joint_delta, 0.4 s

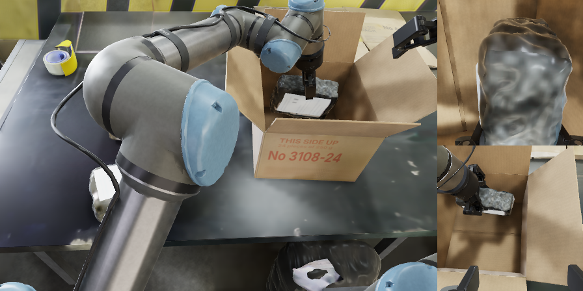R joints -73 -55 -111 -78 82 15, 378 -393 422, 48 -2 -88, -1 -100 2, 87. L joints -125 -135 -58 -59 81 -121, 603 -302 151, 17 -27 -95, 98 -7 19, 65. Camera -117 18 761, 64 -5 -77, -5 -100 3

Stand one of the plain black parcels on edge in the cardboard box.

L500496489515500499461
